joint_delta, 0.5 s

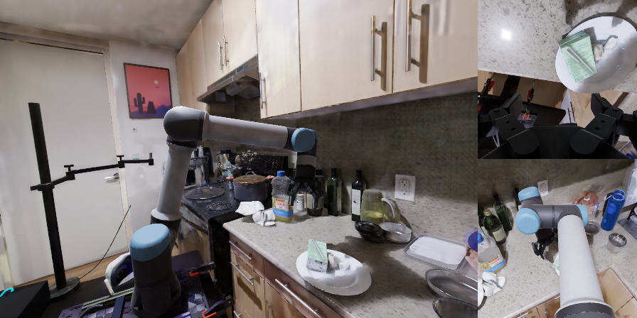R joints -199 -73 85 -86 -106 -37, 535 -112 197, -32 -18 -93, 36 -93 6, 85. Camera 22 -658 468, 42 90 -10, 90 -43 -6

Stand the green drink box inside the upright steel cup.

R519667414483439292500
